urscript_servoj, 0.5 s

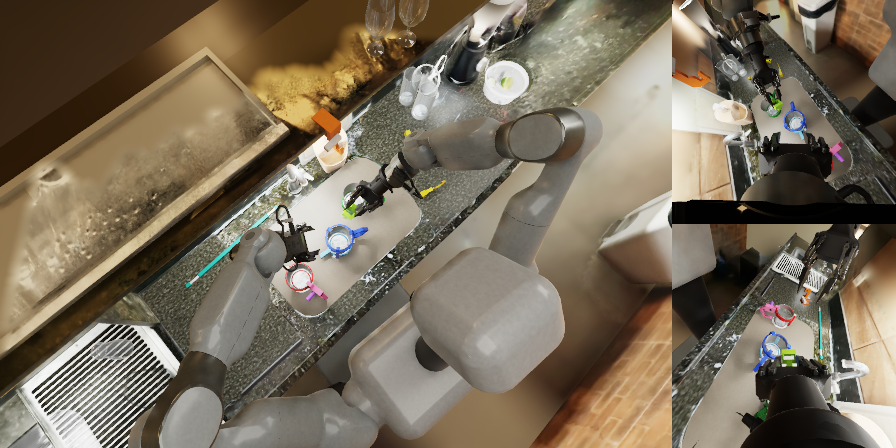R joints 89 60 -156 116 56 36 -18, 398 -129 168, 11 64 -76, 87 30 38, 34. L joints -85 -59 113 -116 -68 7 38, 376 17 244, 4 -49 -87, -89 37 -25, 57. Camera 132 133 1272, 23 -18 -96, -62 -79 0
servoj([1.5498, 1.0482, -2.7191, 2.0175, 0.9840, 0.6198, -0.3130]) # right
rq_move(159) # right
servoj([-1.4783, -1.0223, 1.9697, -2.0264, -1.1880, 0.1240, 0.6623]) # left
rq_move(91) # left

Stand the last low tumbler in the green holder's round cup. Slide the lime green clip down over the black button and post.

servoj([1.5897, 0.9583, -2.7150, 2.0086, 1.1713, 0.4513, -0.4791]) # right
rq_move(255) # right
rq_move(90) # left
